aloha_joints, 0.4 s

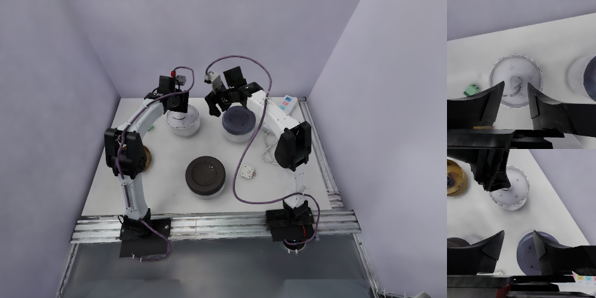R joints 27 119 115 -38 -21 -19, 471 -15 210, 47 63 -62, 81 -58 2, 70. L joints -16 120 105 -28 0 0, 538 153 149, 71 -20 -68, -27 -96 0, 56. Camera -135 6 857, 51 -5 -86, -8 -100 2
[-0.273, 2.099, 1.831, -0.485, -0.003, 0.006, 0.65, 0.466, 2.081, 2.006, -0.660, -0.365, -0.327, 0.80]

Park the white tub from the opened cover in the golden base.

[-0.227, 2.147, 1.827, -0.447, 0.184, 0.189, 0.65, 0.466, 2.081, 2.004, -0.660, -0.365, -0.327, 0.79]
